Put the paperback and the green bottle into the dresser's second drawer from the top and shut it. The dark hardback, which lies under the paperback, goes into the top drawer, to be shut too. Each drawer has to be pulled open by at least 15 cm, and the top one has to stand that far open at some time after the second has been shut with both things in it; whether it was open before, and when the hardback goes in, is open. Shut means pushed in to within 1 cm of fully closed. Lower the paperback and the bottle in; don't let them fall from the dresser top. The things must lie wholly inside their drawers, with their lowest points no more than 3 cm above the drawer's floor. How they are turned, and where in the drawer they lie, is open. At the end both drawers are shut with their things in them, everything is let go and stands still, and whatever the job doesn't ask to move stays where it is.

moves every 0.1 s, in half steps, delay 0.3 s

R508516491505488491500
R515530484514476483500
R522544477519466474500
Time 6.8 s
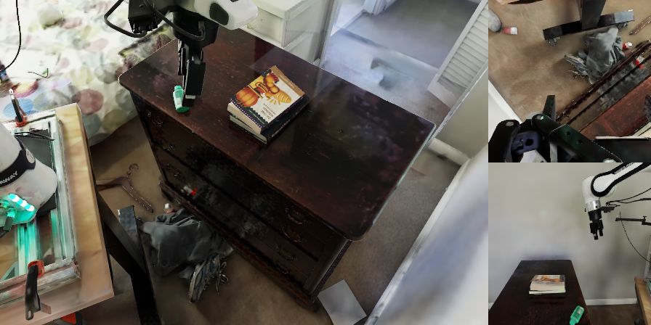C556 R471614364475596488481507598088e375512348

R518546470522462471500
R513544469525460468500
R511540471525458468500
R511540474526458467500
R511540477527458468500
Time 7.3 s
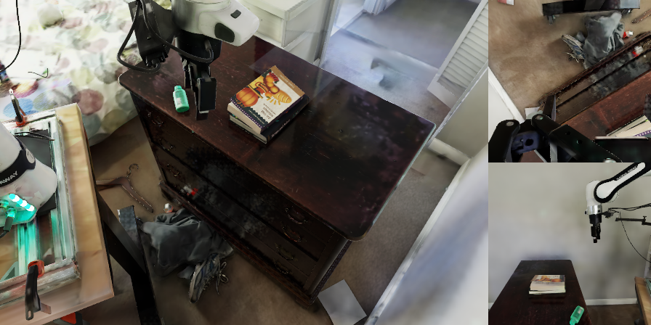C556 R476622361489599494463502593088e373512347

R515548478527458468500
R521554481526458467500
R526564484525462468500
R532572484523466470500
R532568486518472475500
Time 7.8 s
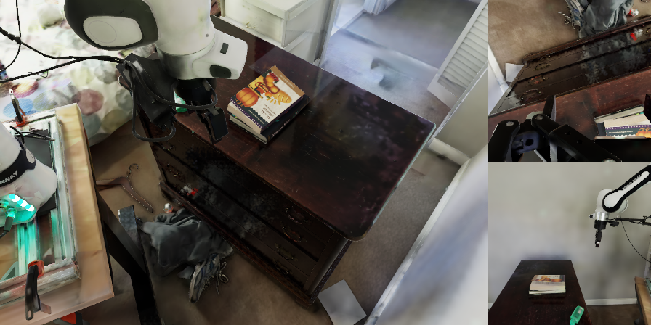C556 R481632355507599509440497580088e371512343

R539576485512476478500
R545580485511480480500
R551588485509482481500
R545570482502486486500
R552572480500490489500
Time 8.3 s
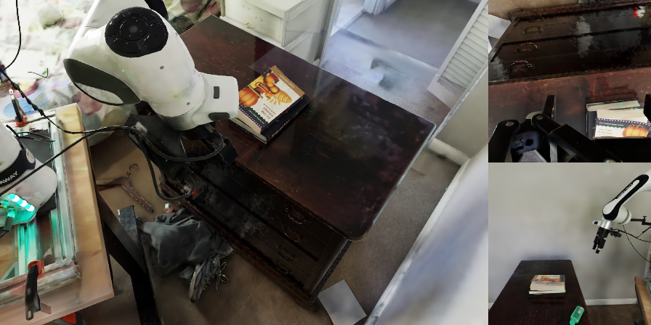C556 R484643353519595525428496569088e378513342

R559574481500492489500
R563582483503494489500
R555570486501494493500
R553574490503494494500
R556578490504496493500
